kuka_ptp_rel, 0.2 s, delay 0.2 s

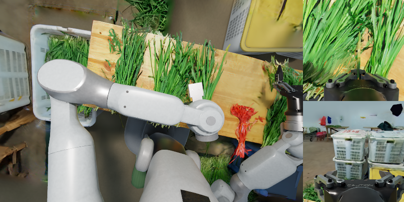R joints -68 78 55 106 6 -22 -40, 541 -318 206, 92 28 -26, 29 -96 2, 101. L joints -1 -62 58 -116 -155 -24 -81, 275 -33 97, -3 -16 -99, 47 -87 13, 5. Camera 345 174 723, -18 -4 -98, 29 -96 -1

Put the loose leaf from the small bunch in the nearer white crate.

L: PTP_REL {A1 0.50, A2 5.81, A3 -0.08, A4 -3.42, A5 -0.15, A6 2.13, A7 1.21}
L: GRIP(1.7)
